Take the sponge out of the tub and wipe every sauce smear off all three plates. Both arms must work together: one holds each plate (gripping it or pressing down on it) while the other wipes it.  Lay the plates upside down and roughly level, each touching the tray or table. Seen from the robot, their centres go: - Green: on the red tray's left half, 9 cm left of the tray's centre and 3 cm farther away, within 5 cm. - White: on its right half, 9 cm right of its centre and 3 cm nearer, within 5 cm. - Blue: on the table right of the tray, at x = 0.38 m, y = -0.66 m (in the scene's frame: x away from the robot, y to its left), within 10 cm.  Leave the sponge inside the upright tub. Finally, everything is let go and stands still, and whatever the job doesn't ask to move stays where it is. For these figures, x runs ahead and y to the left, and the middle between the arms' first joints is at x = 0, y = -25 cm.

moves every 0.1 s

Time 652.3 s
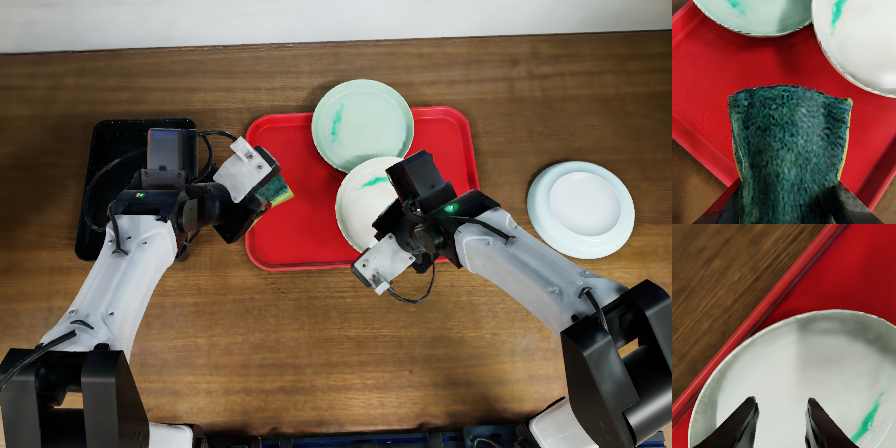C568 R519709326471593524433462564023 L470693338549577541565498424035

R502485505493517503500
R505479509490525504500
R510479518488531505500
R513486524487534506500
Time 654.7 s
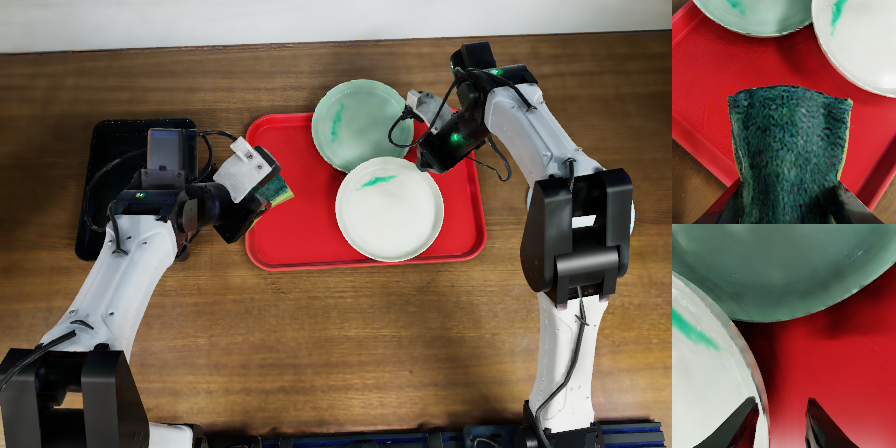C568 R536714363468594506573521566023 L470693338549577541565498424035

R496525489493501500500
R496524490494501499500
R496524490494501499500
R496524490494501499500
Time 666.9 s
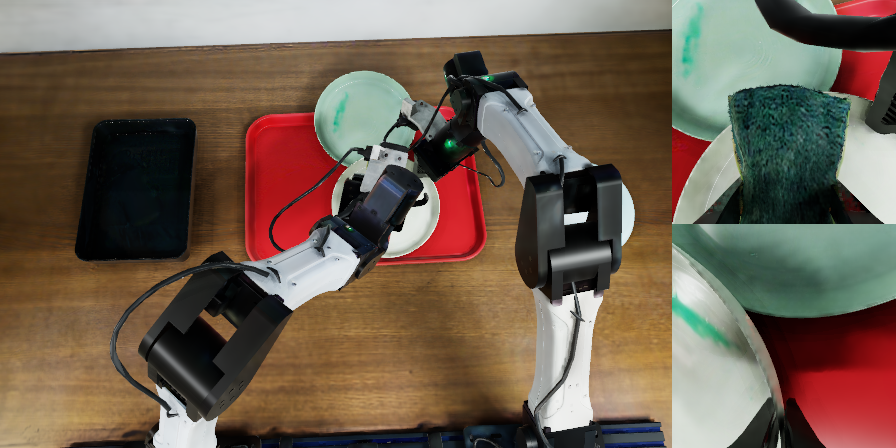C568 R534718361465594501572526564005 L516706352514563576597506478035

R504507499 L483540496502487502500
R505507499 L481536499501491503490
R505507499 L485528498500494502490
R505507499 L486523498499495502504
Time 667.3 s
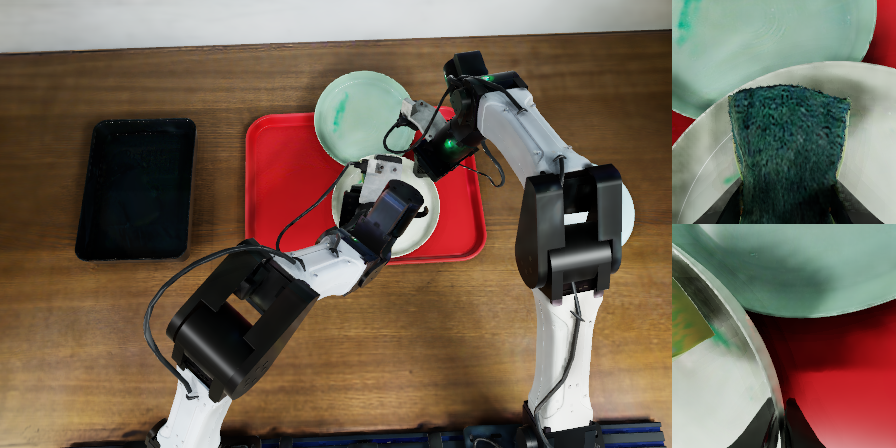C568 R534718361465594501572526564005 L514716353507561579599507485035

R505507499 L487518496499496502500
R505507499 L486518495498496502490
R505507499 L494518500497496503490
R504507499 L503517506497496503504
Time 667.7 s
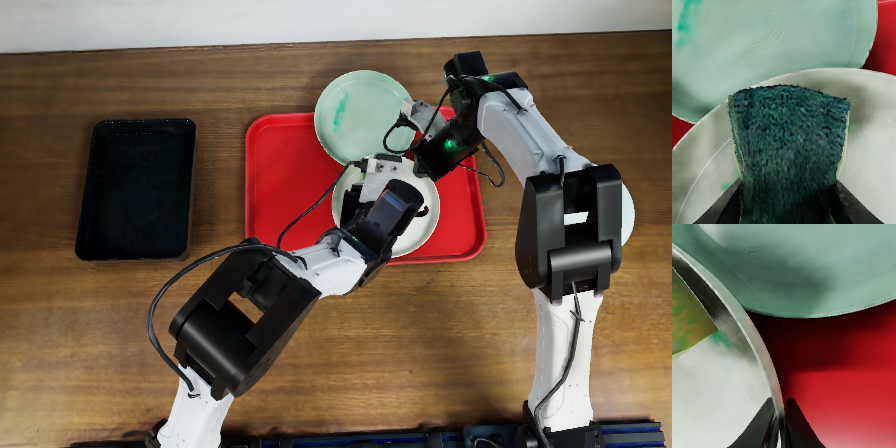C568 R534718361465594501572526564005 L515716354507560580599506487035

R504507499 L491517497497497503500
R504506499 L477519484498497502490
R504506498 L482523470497498502490
R504506498 L490527459495498504504
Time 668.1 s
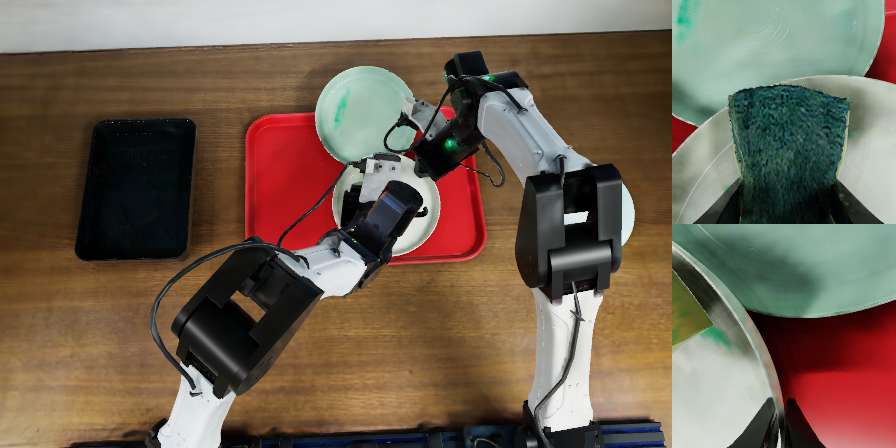C568 R534718361466594501573526563005 L515716355508557582599504488035

R504506498 L488523475494498506500
R503506498 L484519492494499506490
R503506498 L495517500494500505490
R504506498 L509514503494501505504
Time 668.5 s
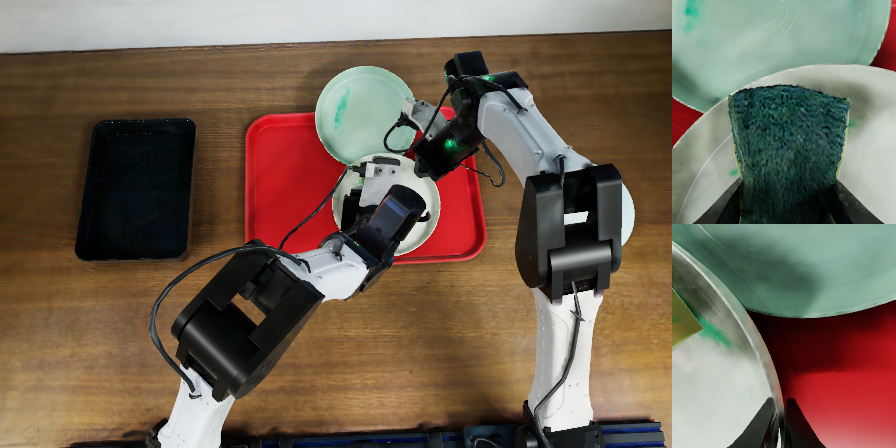C568 R534718361466594501573526563005 L515716353505559581599505490035

R504506498 L500507494495501504500
R504506498 L488500483497501503490
R503506498 L479503479497501503490
R503506498 L476505480497501503504
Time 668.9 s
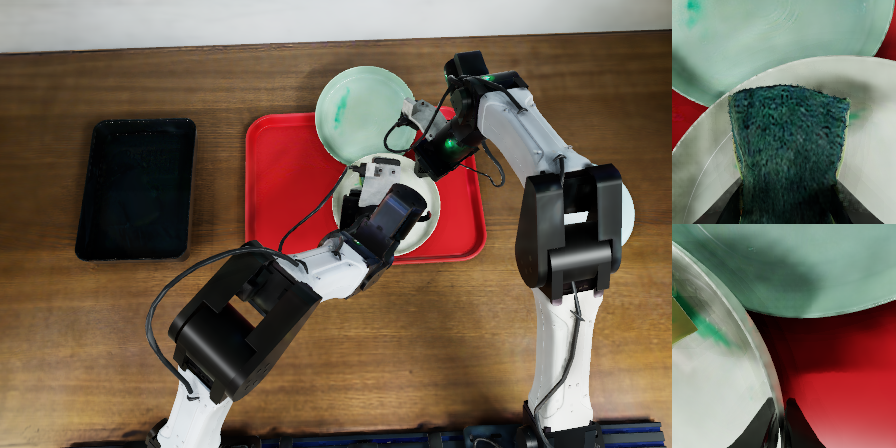C568 R534718361466594501573526563005 L513717352504560580599507490035

R503506498 L481512489
R504506498 L484518494498500502490
R504506498 L493521485498500503490
R504506498 L500524474497499504504
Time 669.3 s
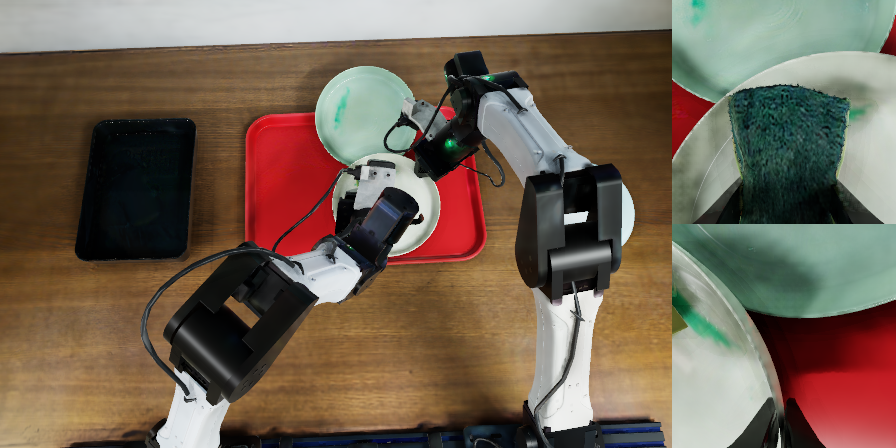C568 R534718361466594501573526563005 L512717352506559580599505489035

R503506498 L494521487496499504500
R503506498 L486517502496499504490
R504506498 L498517509495500504490
R504506498 L513516513495501503504
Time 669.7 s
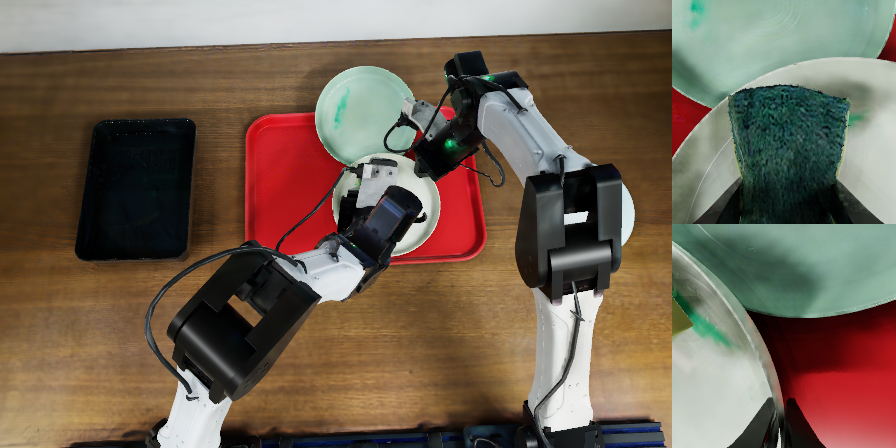C568 R534718361466594501573526563005 L514716353505559581599506490035

R503506498 L507516500496500503500
R503506498 L495516483496500503490
R504506498 L491506477496500503490
R504506498 L491496476496500503504
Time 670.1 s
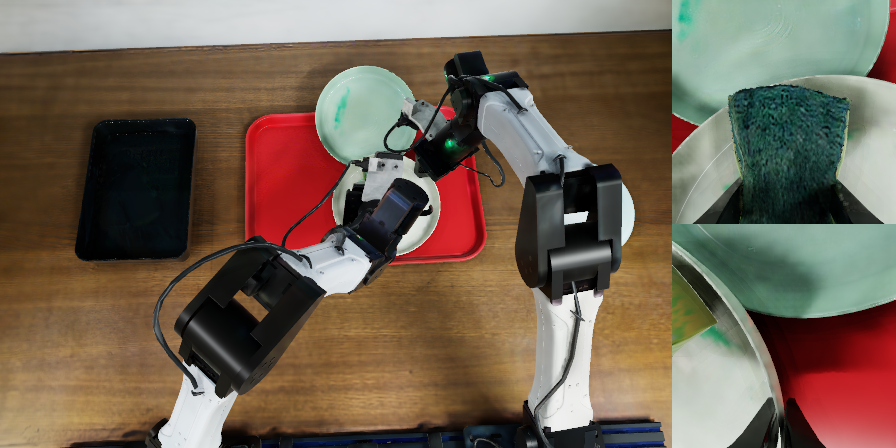C568 R534718361466594501573526563005 L515716355505559581599506490035

R504506498 L490473478495502503500
R503506498 L490452483495505502490
R503506498 L485437500497508498490
R503506498 L481431518498511495504
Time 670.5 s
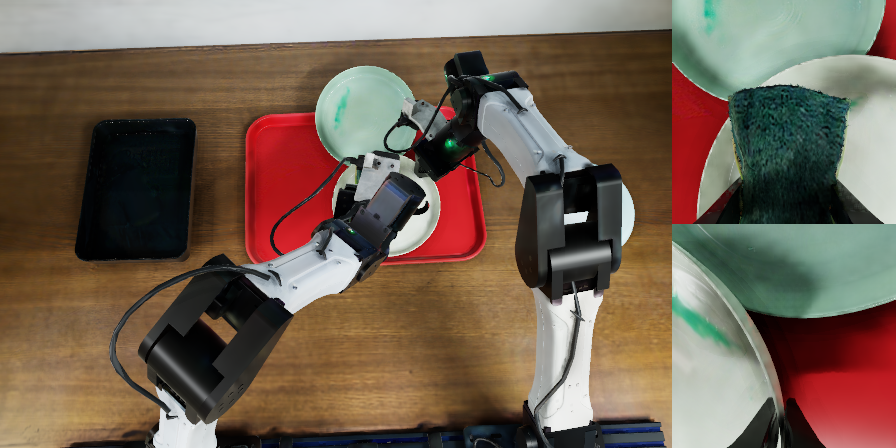C568 R534718361466594501573526563005 L510707350505568573598510484035

R504506498 L472441536497512495500
R504506498 L469451541497515496490
R503506498 L471463542496517496490
R503506498 L472469542495519497504
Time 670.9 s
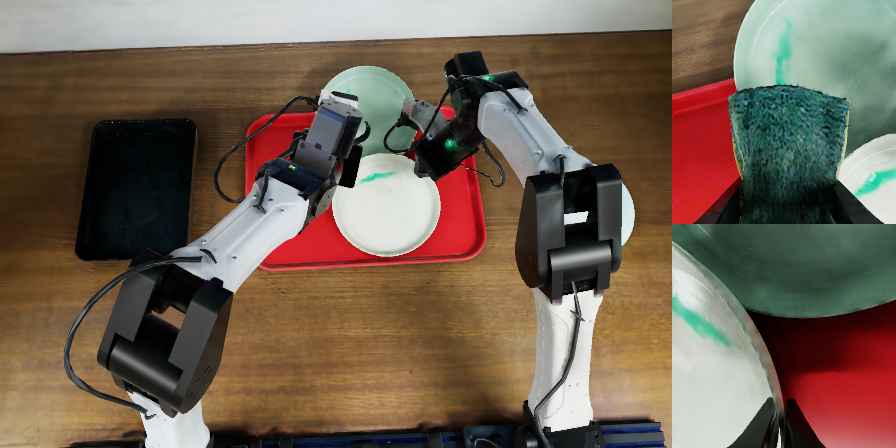C568 R534718361466594501573526563005 L497696363511572569597506478035

R503506498 L474478545495520497500
R504506498 L474491544494520497490
R504506498 L480500536494519498490
R504506498 L485500530496518498504
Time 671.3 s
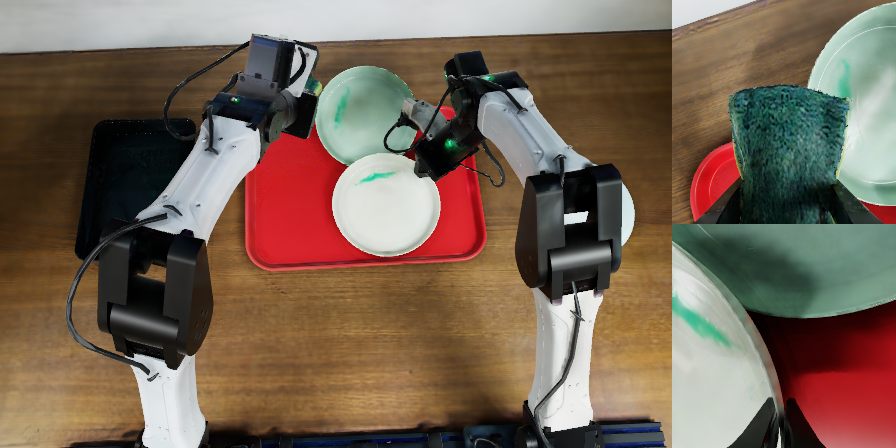C568 R534718361466594501573526563005 L482691381521577560594502465035

R503506498 L496499519498515497500
R503506498 L502498512500512497490
R503506498 L506499504500508498490
R504506498 L507499500500506498504
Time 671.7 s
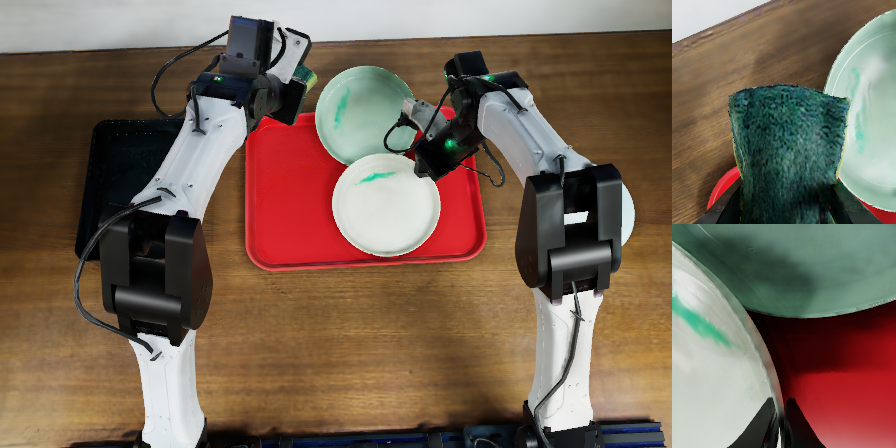C568 R534718361466594501573526563005 L481692385527578557590500457035

R504506498 L506498499500504499500
R503506498 L505498499500503499490
R503506498 L504498499
R504506498 L504499499500502499504
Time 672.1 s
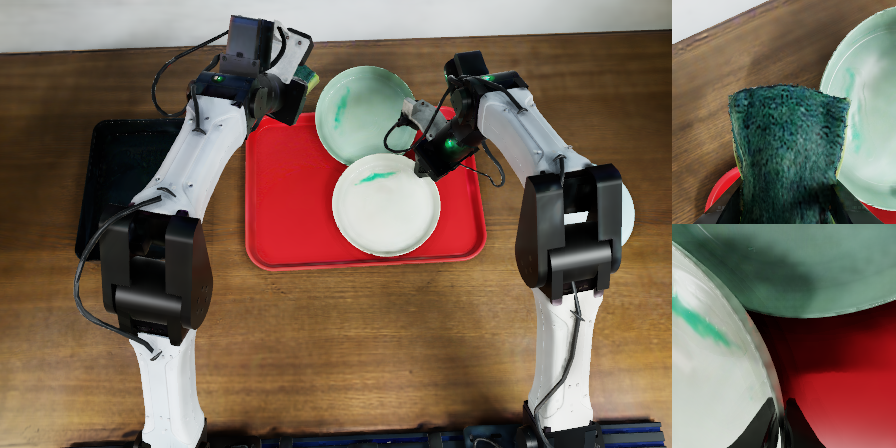C568 R534718361466594501573526563005 L481691385529578556589500455035

R504506498 L503499499
R503506498 L502499499
R503506498 L502499499500500499490
R503506498
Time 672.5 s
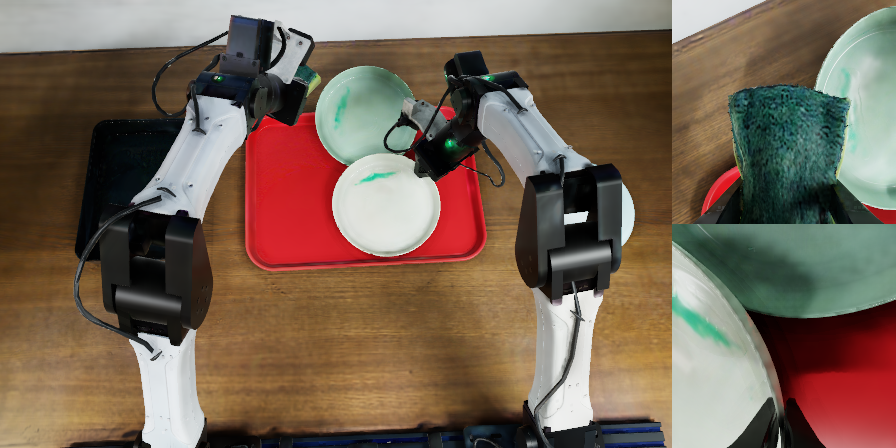C568 R534718361466594501573526563005 L482691385530577556589499454035

R504506498 L501499500500500500504
R504506498
R504506498 L500499500500500500490
R503506498
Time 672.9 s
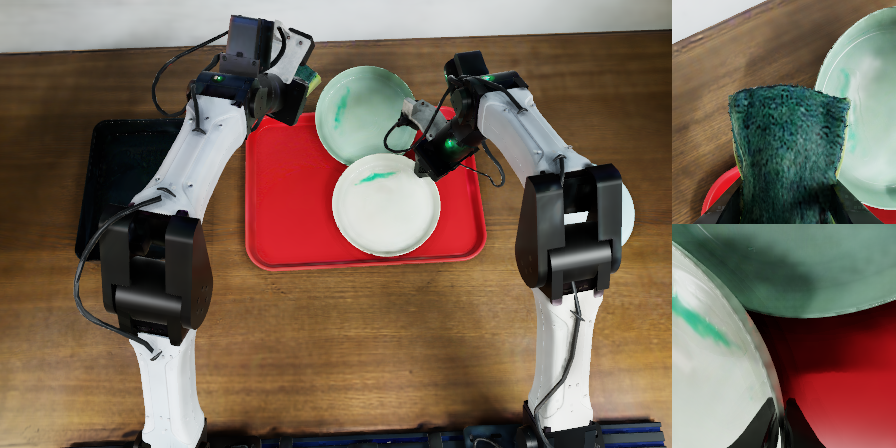C568 R534718361466594501573526563005 L482691385530577556589499454035

R503506498 L500499500500500500504
R502498500
R500491502
R501484502498500499496 L500499500500499500490
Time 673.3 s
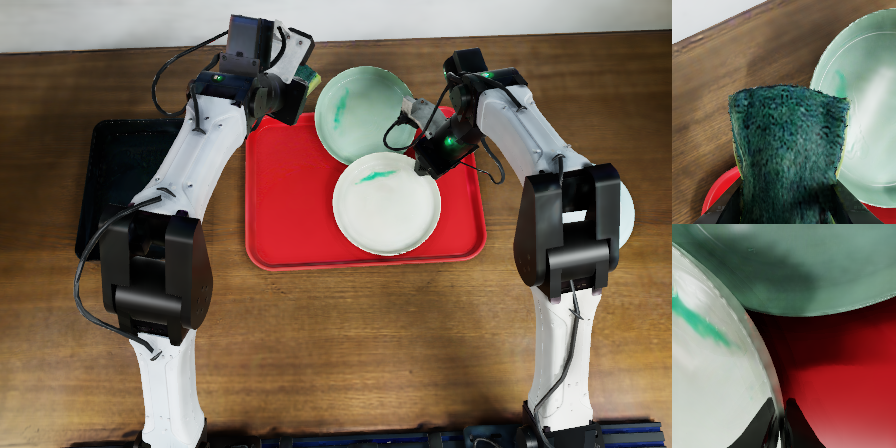C568 R535717362467595501573525563005 L482691385530577556589499454035

R500477500496501500496
R504470491493503503496 L499500500500499500504
R506464484490504506496
R510470476490505509496
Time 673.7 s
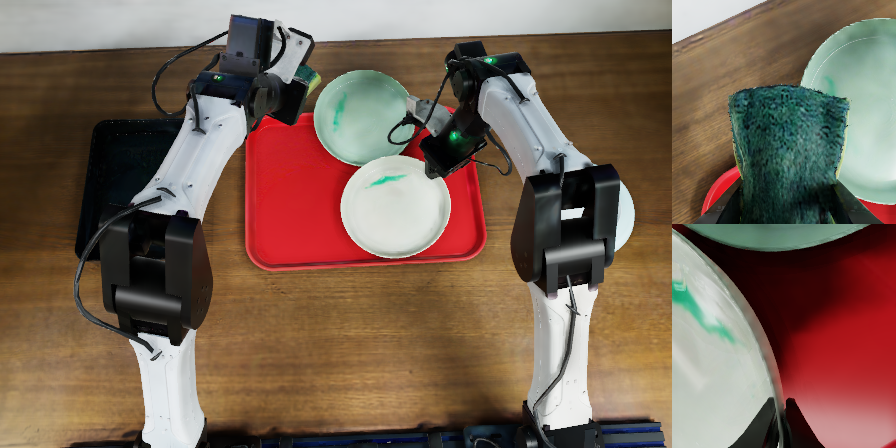C568 R539714357475596491576525560004 L482691385530577556589499454035

R513478475492507512496 L500500500500500500490
R512487471491507513496
R508485470492506514496 L500500500500500500504
R499480479497503513496
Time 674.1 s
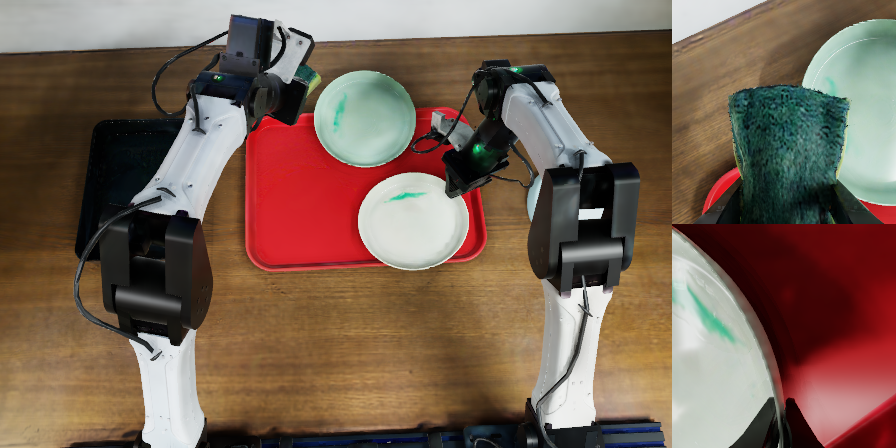C568 R548718350472594481580534550004 L482691385530577556589499454035

R494481485500501512496
R490479491502501511496 L499500500500500500490
R489478494503501511496
R489477496503500510496 L500500500500500500504
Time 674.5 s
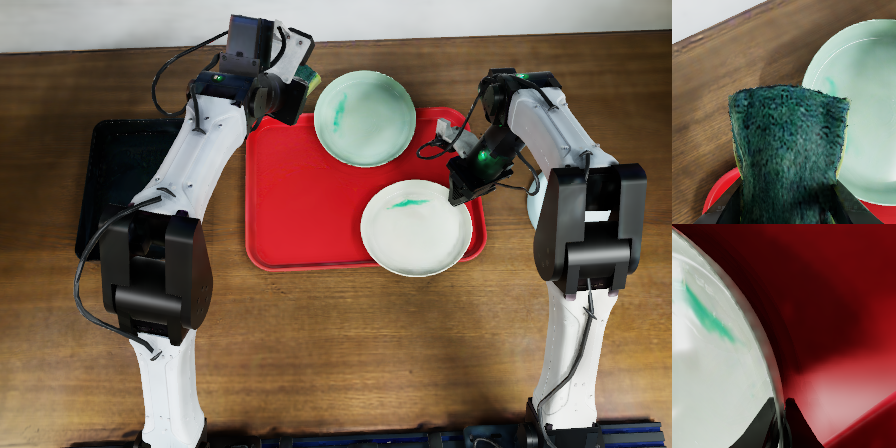C568 R548719347470593479580537548004 L482691385530577556589499454035

R489477497503500509496
R489476497503500509496
R489476498503500509496 L500500500500500500490
R489478500504500509496
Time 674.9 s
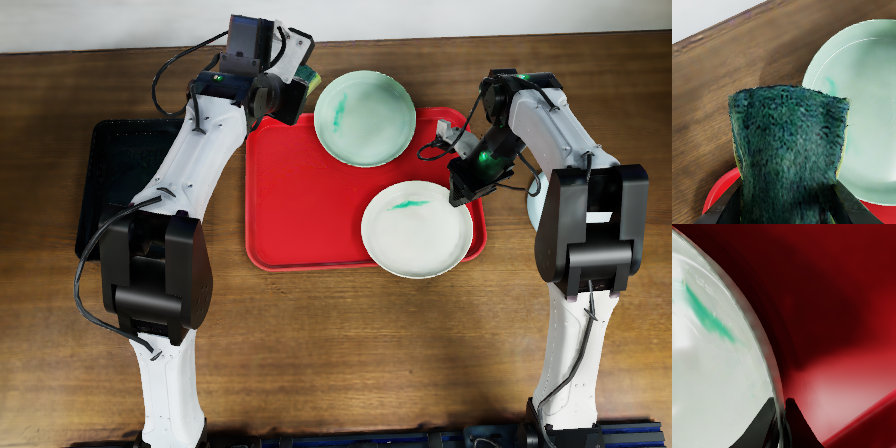C568 R548718346470593479579537549004 L482691385530577556589499454035

R489479501504501508496 L500500500500500500504
R490484501502502508496
R491491501500502507496
R494497500499501505496 L500500500500500500490
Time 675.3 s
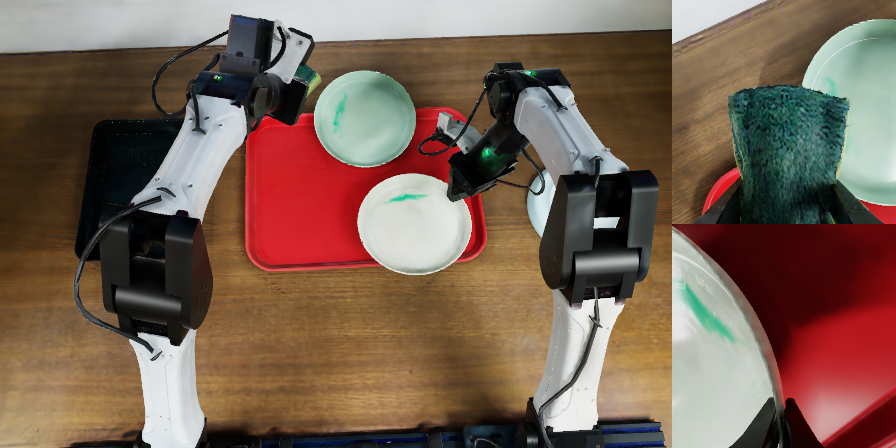C568 R546713347465592482577539550004 L482691385530577556589499454035

R496499500499501503496
L500500500500500500504
hold
hold
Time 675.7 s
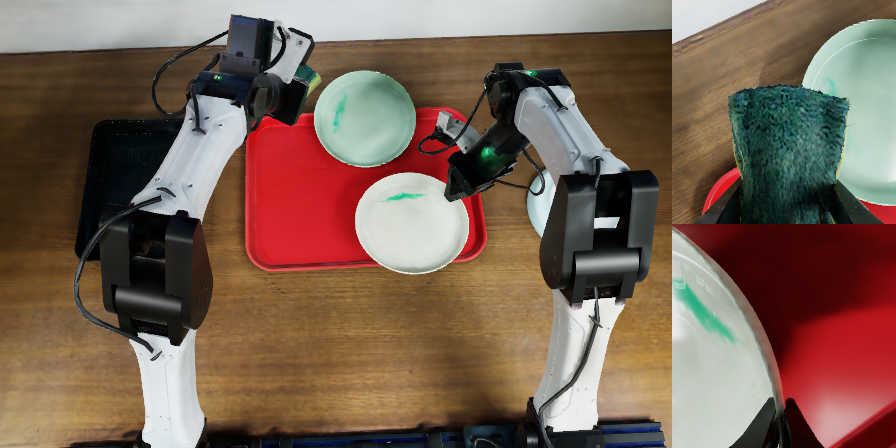C568 R545713347463591482576541550004 L482691385530577556589499454035

hold
R501501501 L500500500500500500490
R501502501
R501501501 L500500500500500500504
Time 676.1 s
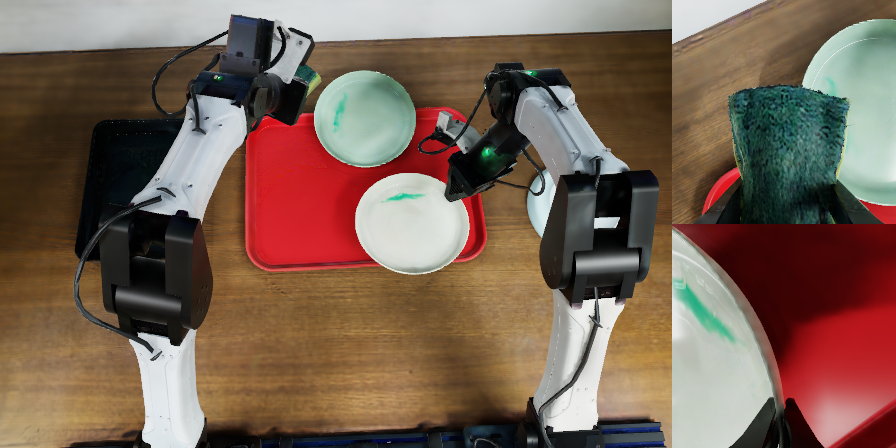C568 R545713346463591482576541550004 L482691385530577556589499454035

hold
hold
hold
R502508499499501498496 L500500500500500500490
R502515498497502497496 L500500500500500500504
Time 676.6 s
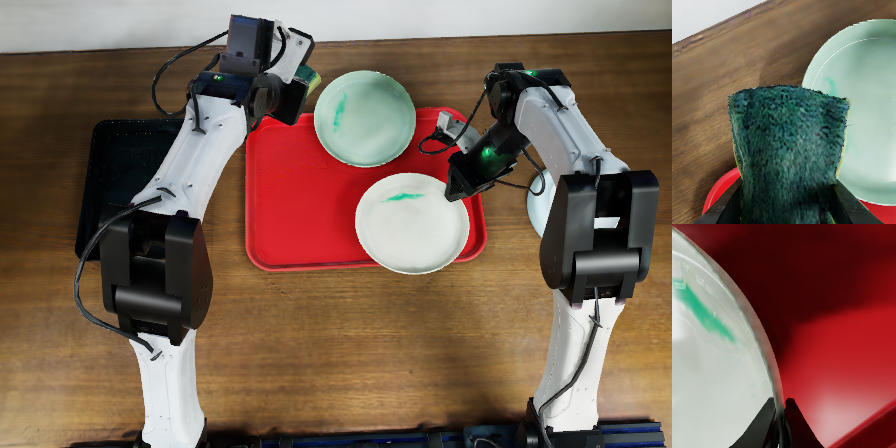C568 R545713346463591482577541549004 L482691385530577556589499454035

R503520497496502496496
R503524495495502496496
R503525494495502496496 L500500500500500500490
R503522493495501497496
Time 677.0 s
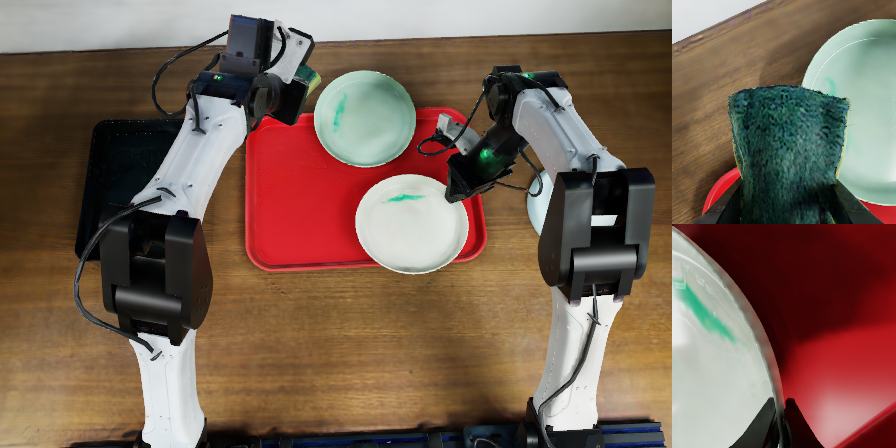C568 R546716347464591481578540547004 L482691385530577556589499454035

R502518492495501497496 L500500500500500500504
R501516493496500498496
R501515493497500498496
R501515493497500498496
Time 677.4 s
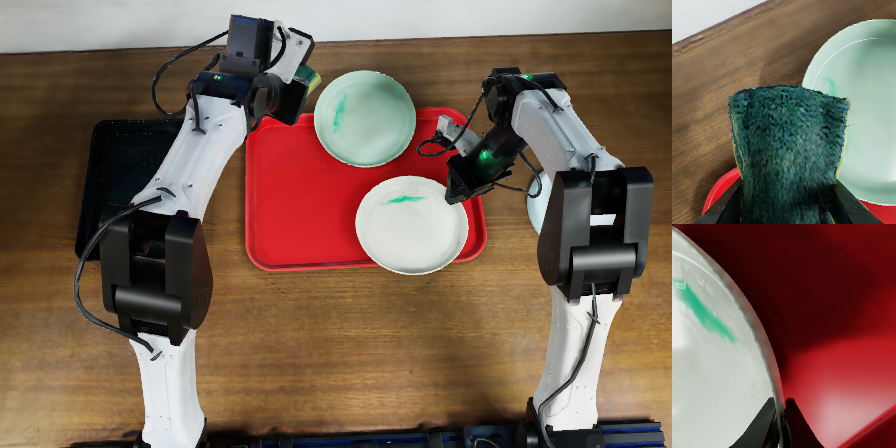C568 R546716347464591481579540547004 L482691385530577556589499454035

R501514493496500498496
R501510494497500498496
R500507497 L500500500500500500490
R500503498 L500500500500500500504
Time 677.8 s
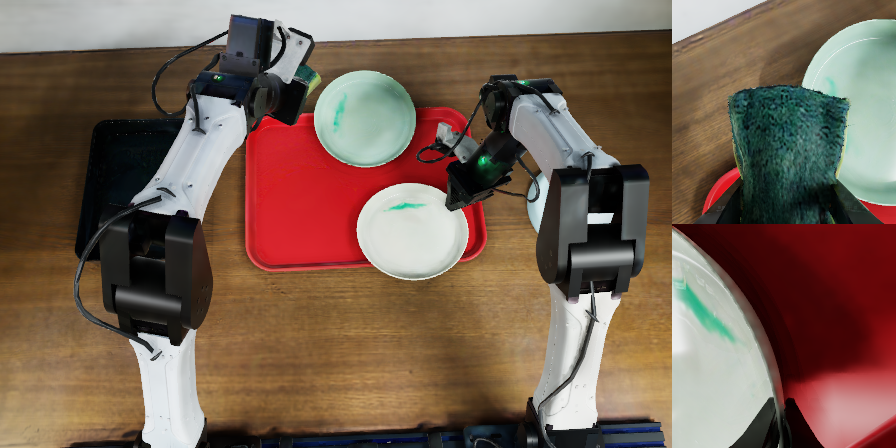C568 R547720345466591478580540545004 L482691385530577556589499454035

hold
hold
R500501499500500500530 L500500500500500500490
R500501500500500500530
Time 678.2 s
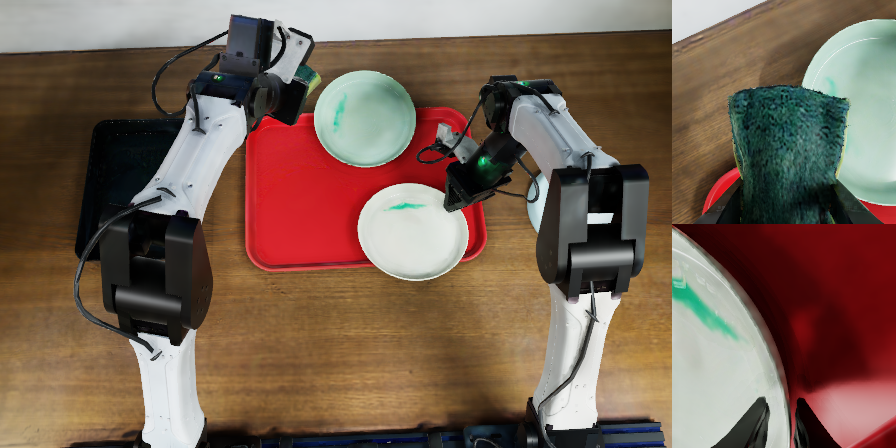C568 R547720345466591478580540545023 L482691385530577556589499454035

R500500500500500500519 L500500500500500500504
hold
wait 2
R502492502
R503485503
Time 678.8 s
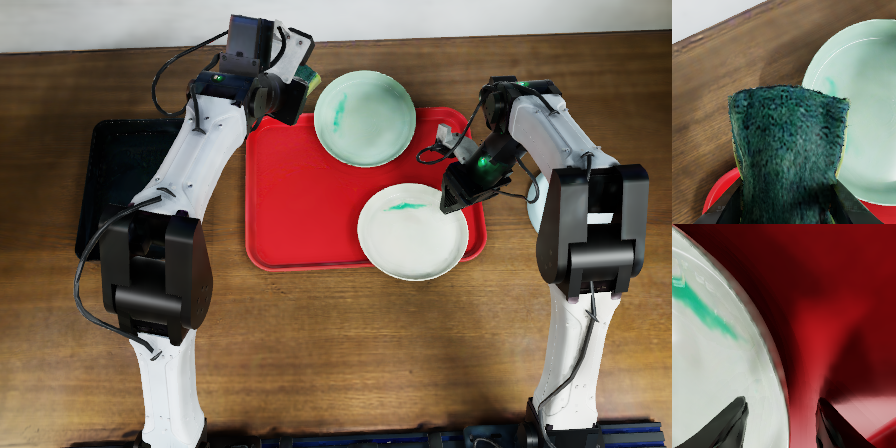C568 R547720344466591477580541545032 L482691385530577556589499454035

R505470510502509500500
R506456517505519500500
R503449527507527500500
R498440535509532501500
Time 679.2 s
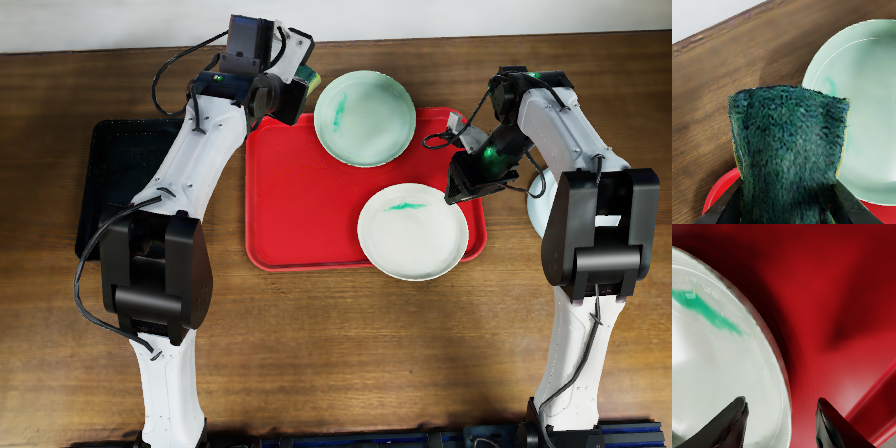C568 R548714348465592483587539531032 L482691385530577556589499454035

R489443543510533501500
R483450545509534502500
R478463545507535502500
R472470545506534502500
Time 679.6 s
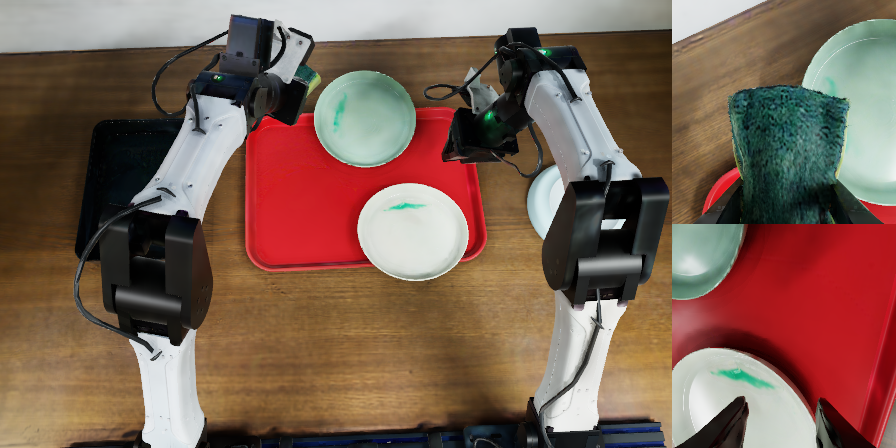C568 R545703362463593504593537504032 L482691385530577556589499454035

R469485543505534502500
R472500542504534501500
R482518528500531500500
R491525517498528500500
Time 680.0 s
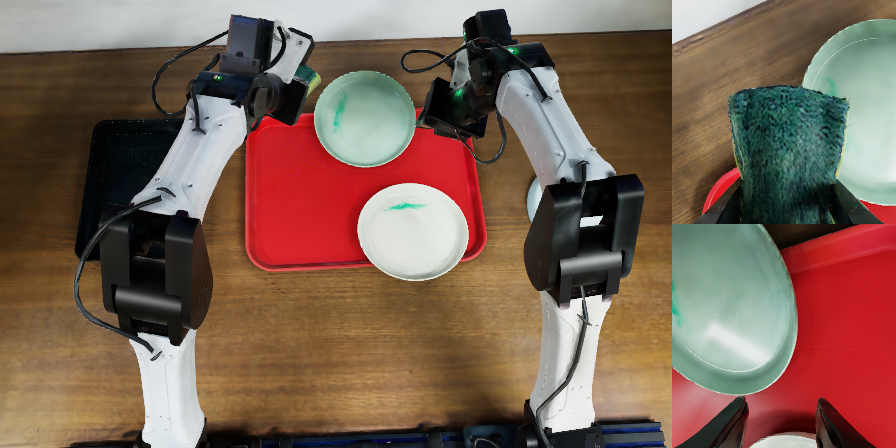C568 R536703375464591522589540480032 L482691385530577556589499454035

R498522505497520499500
R502519498496514498500
R501509499498508498500 L500500500500500500490
R499503499500504498500 L500500500500500500504
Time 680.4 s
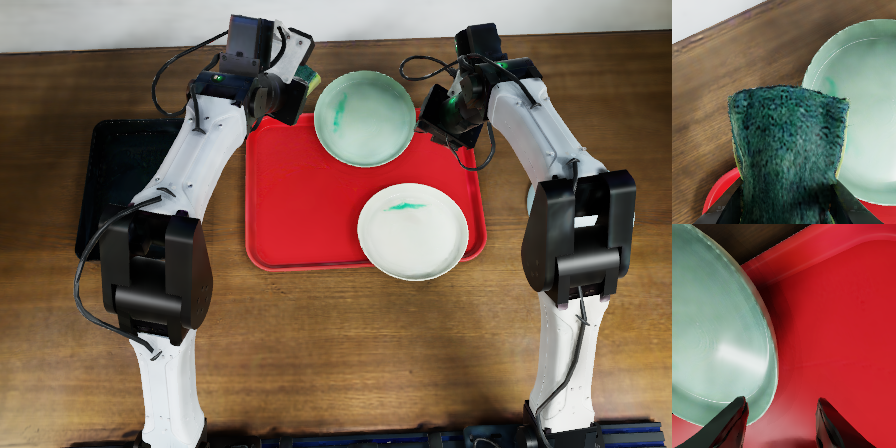C568 R536709376468592524585539465032 L482691385530577556589499454035

R498499500
R498499499
R498497500
R498497500
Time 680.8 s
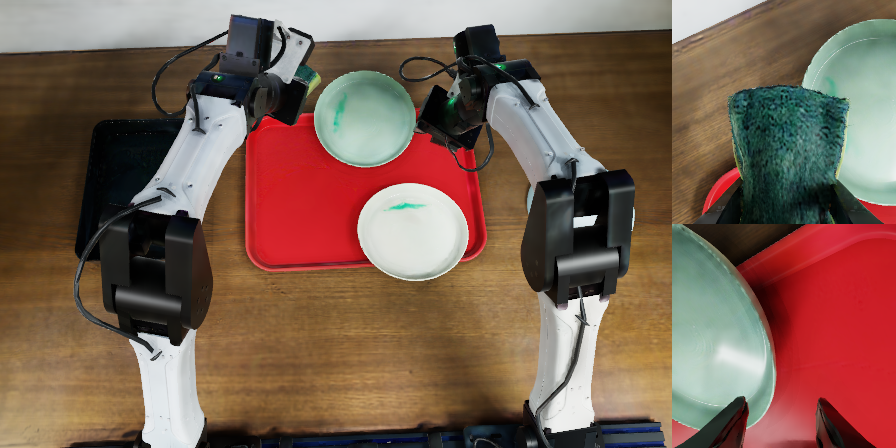C568 R536710376469592524585538464032 L482691385530577556589499454035

R498497500
R499497500
R500496500
R500496500
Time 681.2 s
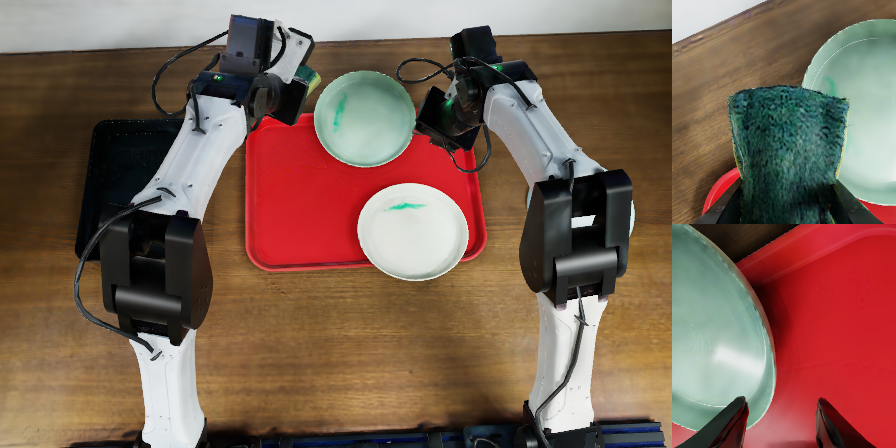C568 R536710376470592524586537465032 L482691385530577556589499454035

R500495501
R500495501
R500495501
R494506506503500500500
R489517511505500500500
R487523509503500500500
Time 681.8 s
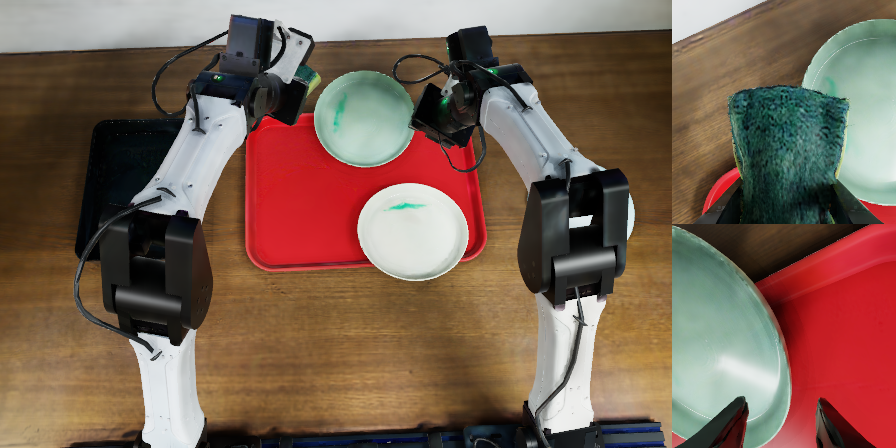C568 R534710379469590529586540467032 L482691385530578556589499454035

R489530504500500499500
R494531501
R499534498495500498500 L500500500500500500490
R501530496494500498500 L500500500500500500504
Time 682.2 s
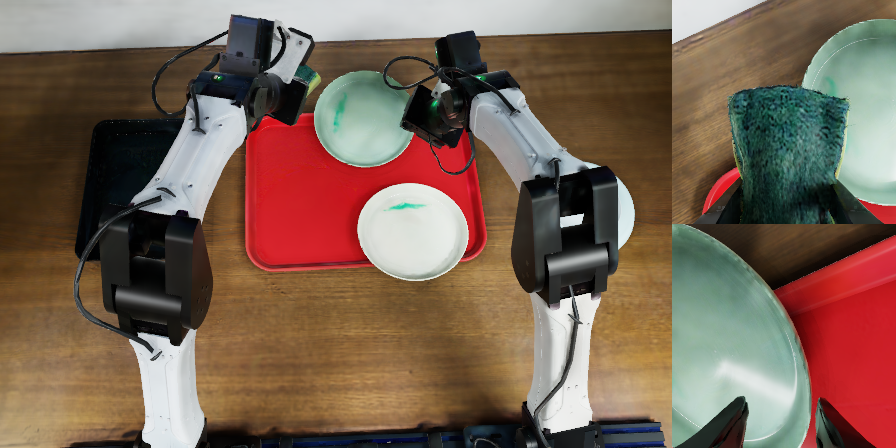C568 R531712381469589533586541469032 L482691385530578556589499454035

R501525497495500499500
R501521498496500499500
R501519498496500499500
R501520498496500499500
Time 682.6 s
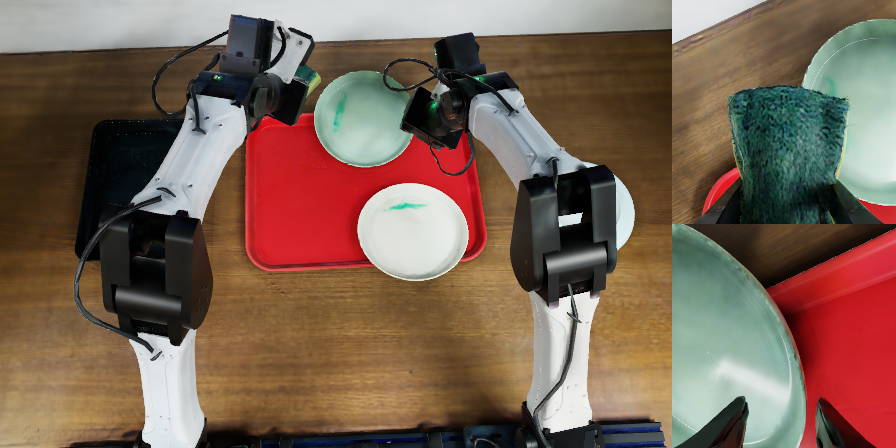C568 R531714381469590532586541469032 L482691385530578556589499454035

R501519498496500499500
R501516498497500499500
R500507500
hold
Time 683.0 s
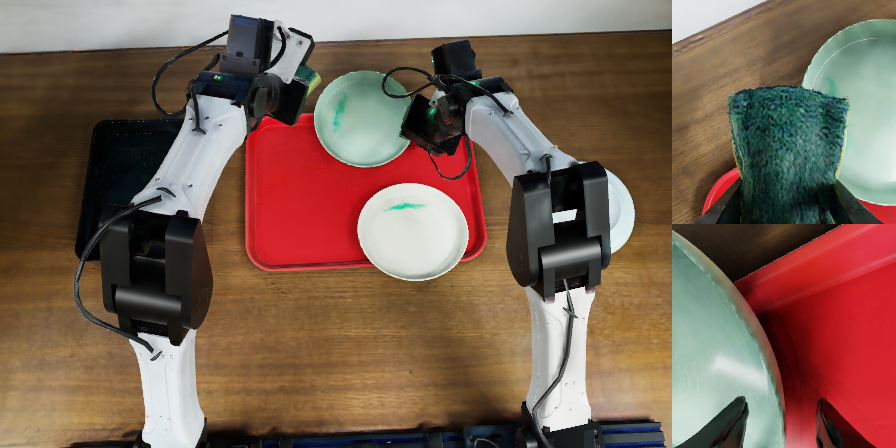C568 R531719380470591529586539467032 L482691385530578556589499454035

hold
R500499501
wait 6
R500499501500500501467
R500500500500500501467
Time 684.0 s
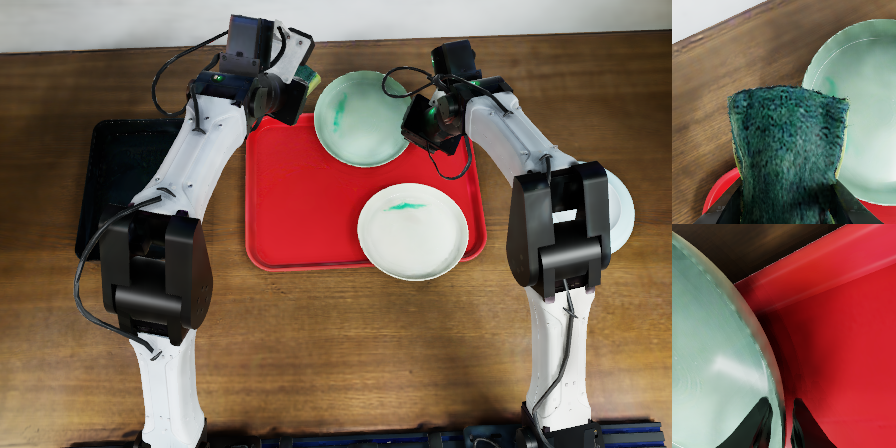C568 R531719380470591529586539467007 L482691385530578556589499454035

R500500501500500500489
R501500500
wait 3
L508502502501500500500
L516504503503499500500
